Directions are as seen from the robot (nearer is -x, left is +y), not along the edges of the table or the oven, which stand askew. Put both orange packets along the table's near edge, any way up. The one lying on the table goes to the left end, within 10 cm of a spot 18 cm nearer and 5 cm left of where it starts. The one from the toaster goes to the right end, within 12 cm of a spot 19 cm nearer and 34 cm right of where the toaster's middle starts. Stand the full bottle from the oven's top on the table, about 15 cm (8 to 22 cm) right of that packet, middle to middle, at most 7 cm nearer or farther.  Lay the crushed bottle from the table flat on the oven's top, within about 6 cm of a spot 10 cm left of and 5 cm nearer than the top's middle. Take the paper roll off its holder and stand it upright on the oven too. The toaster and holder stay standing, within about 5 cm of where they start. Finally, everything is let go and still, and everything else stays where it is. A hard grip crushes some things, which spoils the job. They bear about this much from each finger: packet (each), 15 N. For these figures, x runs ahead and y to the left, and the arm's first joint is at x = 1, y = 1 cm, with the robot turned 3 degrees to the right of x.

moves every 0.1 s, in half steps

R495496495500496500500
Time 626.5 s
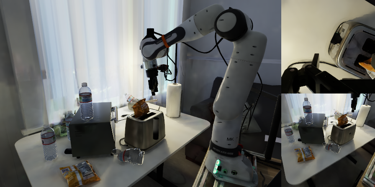C514 R523570509517598495471500404088e596474432

R492492492500490502500
R480482479499478504500
R470470471499468506500
R458458458500456510500
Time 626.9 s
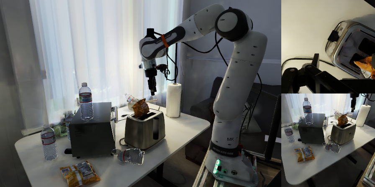C514 R520569506516599496481499402088e596474432

R450448450499448512500
R447448443497444514489
R443454440497442516489
R442466438497442516482
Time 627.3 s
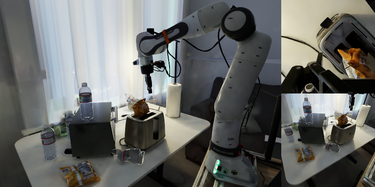C514 R512563499511599500509499400076e599474429

R440478438497442514492
R438490435497442514485
R439500433495442513492
R444504437495446513493
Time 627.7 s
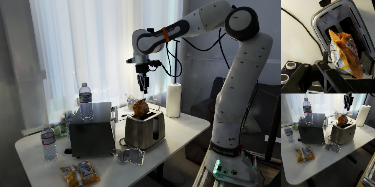C514 R503561490506600501537499407060e600474428

R451502442495450513500
R464500457497462512500
R474500468498470510500
R486498479498482508500
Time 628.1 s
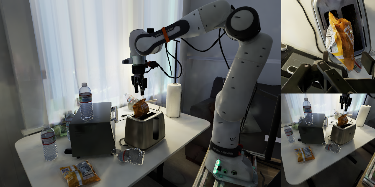C514 R497562484502600501554499416060e600474428

R493498484497490505500
R498496489497494505500
R498496491499496506500
R500496492499496506500
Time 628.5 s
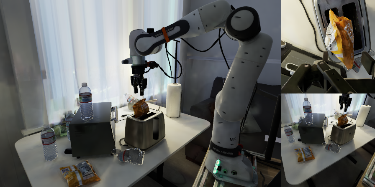C514 R496562483502600501556500417060e600474428

R500496492
R502496492
R501496494
hold
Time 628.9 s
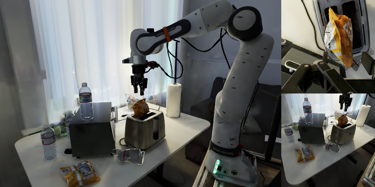C514 R496561482500600500557500418060e601474427

hold
hold
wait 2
R498508502
R500514502
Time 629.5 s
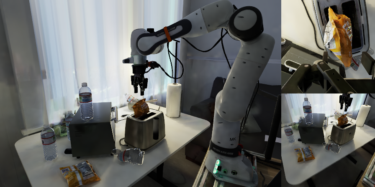C514 R496562482499600500557501418060e602474427

R500528502
R499540504
R499554504
R497564505
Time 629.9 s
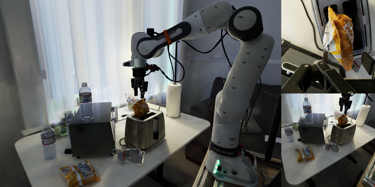C514 R497567482499600500557501418060e601474427

R497566505
R498566508
R498558508
R498552508
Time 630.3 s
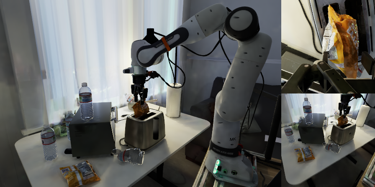C514 R496576482499600500557501418060e599474429

R498546508
R499542506
R501544504
R503548503
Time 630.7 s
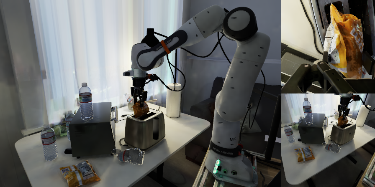C514 R496580482497600501557502418060e597474429

R504554501
R506556501497500493500
R506556501497500493500
R506554501497500493500
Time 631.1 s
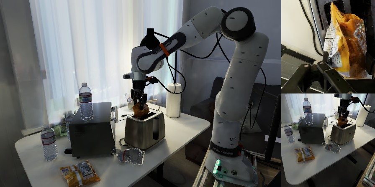C514 R496584482498600501557502418060e596474430

R505550503
R505544503
R505538503
R505534503
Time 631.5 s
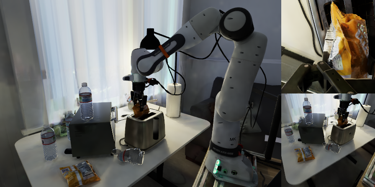C514 R495586482498600501557502418060e595474430

R505532503
R506530501
R506522501
R508514502
R508496502
R508478502
R508450502
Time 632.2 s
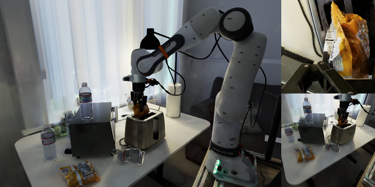C514 R496586482498600500557501418060e595474430

R506424501
R503398503
R503382503
R504384501
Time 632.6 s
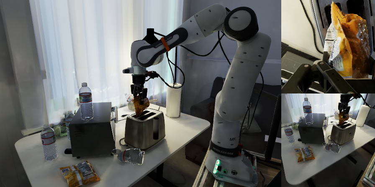C514 R496573483498600500557501418060e599474429

R502394500
R502418498
R502440498
R500464500
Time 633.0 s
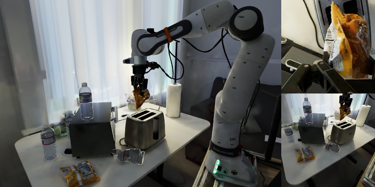C514 R496561482498600500557502418060e602474427

R500480500
R500490500
R500492500
R500492500
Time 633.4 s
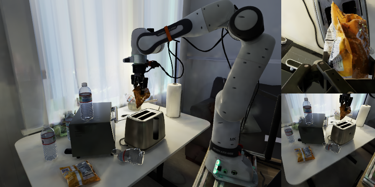C514 R497560482499600500557501418060e602474427

R498492502
R496496501
R495500503
R498502502
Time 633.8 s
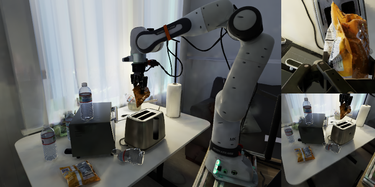C514 R496559482500600500557500418060e601474427

hold
hold
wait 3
R513500507
R524500511497500497500
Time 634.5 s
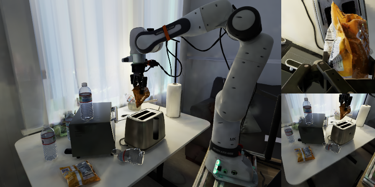C514 R496560483501600499557499418060e601474428

R548498525493496492500
R569498538490492490500
R597496554485490484500
R616496567482488482500
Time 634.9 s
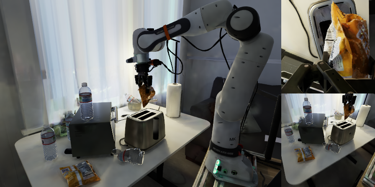C514 R507560487508599493560490420060e601474429

R631496574478486479500
R638498580477484476500
R639502584479482475500
R637508585480482471500
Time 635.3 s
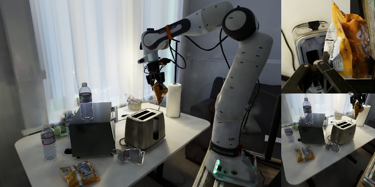C514 R528559498520596481563473428060e601474431

R629526582480482471500
R622542578478482469500
R611568574478482469500
R603588570476480468500
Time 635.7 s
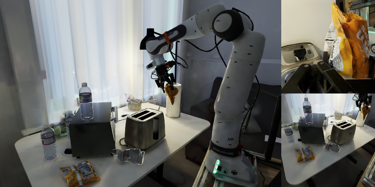C514 R547565508534590472564456437060e595475437

R594608566476480468500
R591620563476480468500
R589628563478480469500
R586632566478480469500
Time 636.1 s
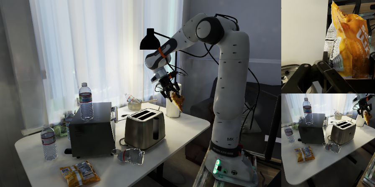C514 R560582514550579464562439450060e583478447

R586634566480480469500
R585634568480480471500
R582630565481480473500
R576626562481482473500
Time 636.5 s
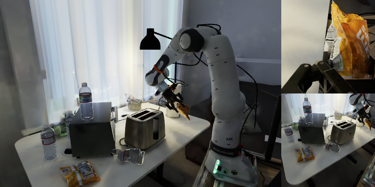C514 R572602520563567460556425463060e570487459

R564616555486484479500
R550610550490486481500
R534594540494488489500
R523580534498490491500
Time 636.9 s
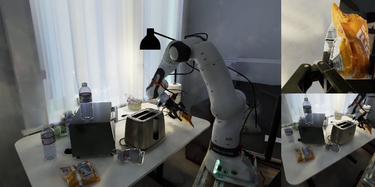C514 R579619524570558458550419471060e560498469

R512558527499492496500
R507544522500494498500
R504528519
R502520517
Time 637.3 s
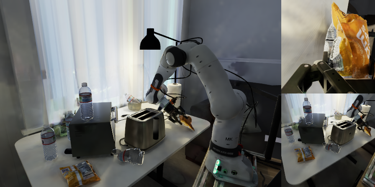C514 R580625526572556459549417473060e557503472

R503512513
R504508511
R504506511
R504506511
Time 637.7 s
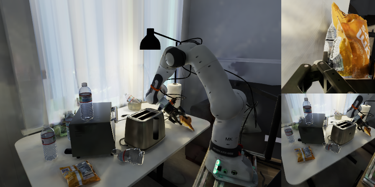C514 R580626526572556459549417473060e557504472

R502506509
R505504507
R503502505
R503500503
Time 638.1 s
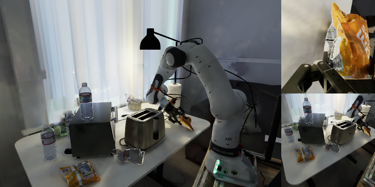C514 R580627528571557460550418473060e557504473

hold
hold
hold
R502498498502500500523
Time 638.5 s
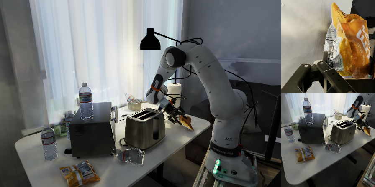C514 R580627528572557460550418473061e557504473

R502498498502500500523
R503498497500500500521
R501498496500500500511
R501498496
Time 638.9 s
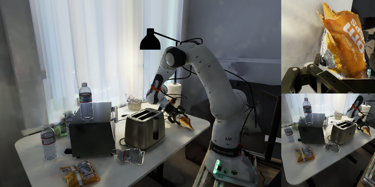C514 R580627528572557460550418473083e557504473

R501498496
hold
hold
hold
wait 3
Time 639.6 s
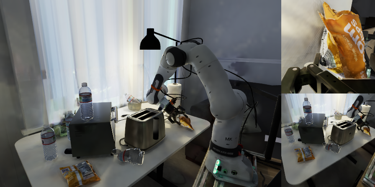C514 R581627528572557460550418473083e557503473

R495494503
R490492506
R479480512
R467470517
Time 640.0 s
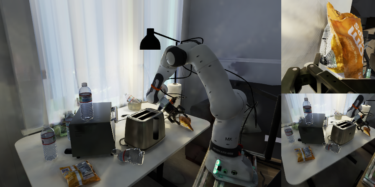C514 R580626528571558461551419473083e558503472

R451454526
R440442532
R430432532500504498500
R422428528500506500500
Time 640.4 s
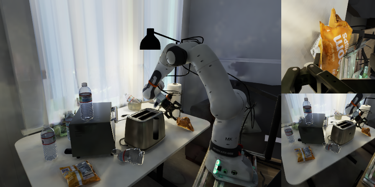C514 R573618533572559462551419471083e558502471

R415422512503514505500
R410416499508522508500
R406408479515534514500
R403398464521542517500
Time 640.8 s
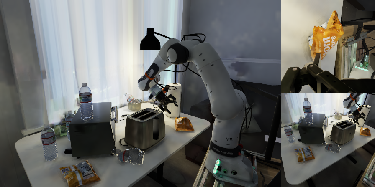C514 R561606533565565460552424462083e559498468

R401390449524548522500
R400384441525552524500
R400382435527554524500
R403384429529554527500
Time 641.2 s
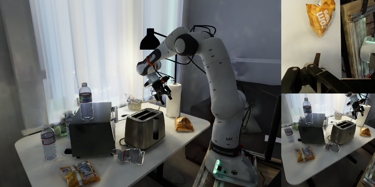C514 R546588528545578457549438439083e567489460

R404390424527554524500
R403394421525552524500
R397402420523548524500
R392408421524544522500
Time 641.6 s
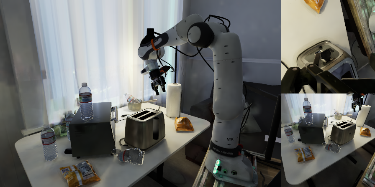C514 R533570518525589461538454420083e578480449

R385416419520540519500
R379422418517536518500
R375426417515532516500
R373428419513530515500
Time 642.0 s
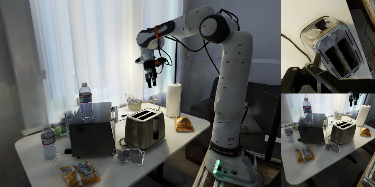C514 R516557507511594468528466410083e586476441

R372430421511528515500
R372428423511528515500
R371424426512528513500
R368420428512528513500
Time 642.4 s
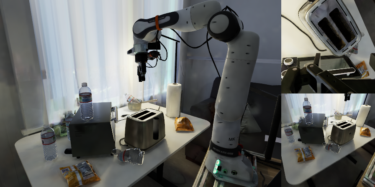C514 R499545495501597476518476405083e589475436

R366418430512528513500
R364418429510528512500
R362426429510528512500
R360432430510528512500
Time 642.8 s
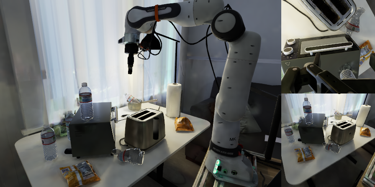C514 R481532483491598485507485401083e589475433

R356448429510528512500
R351464430510528510500
R345484431510526508500
R341500430510526508500
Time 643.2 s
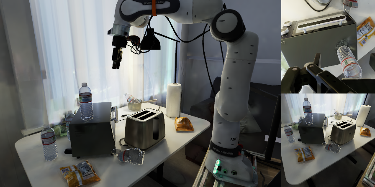C514 R462525471481598493495492400083e585475432

R339510432511526506500
R343516433511526506500
R357516442509522506500
R372516449509520506500
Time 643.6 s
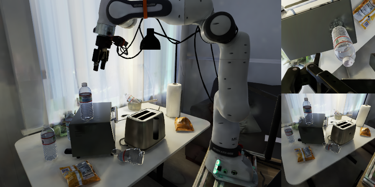C514 R443525459476597502485498401083e575477432

R399514467505516503500
R419512478504514501500
R442512491500510500500
R459510499500506498500
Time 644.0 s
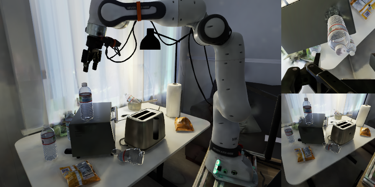C514 R435525455473596506479500402083e569479432

R469512501
R475512501
R478514499
R478516499
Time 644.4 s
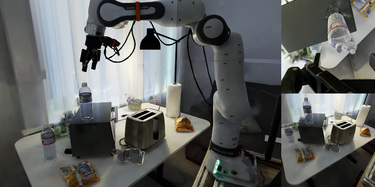C514 R433525455473596506479500402083e568480432

R480516498
R488512499
R494504501
R502496502
